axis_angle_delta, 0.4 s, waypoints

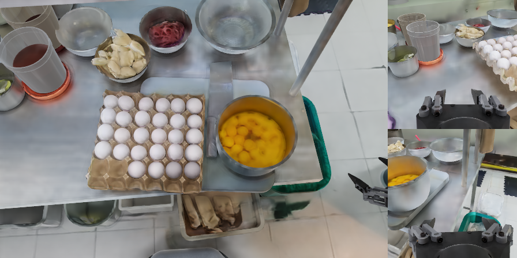R 300 -457 144, 75 30 -58, 37 -93 0, 90. L 317 423 162, 74 -37 -56, -44 -90 1, 51. Camera 118 -36 865, 39 -3 -92, -7 -100 0

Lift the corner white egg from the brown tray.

left position: 5.9 -12.9 3.2; rotation: -0.08 -0.07 -0.99 18.4; gripper: 4.7
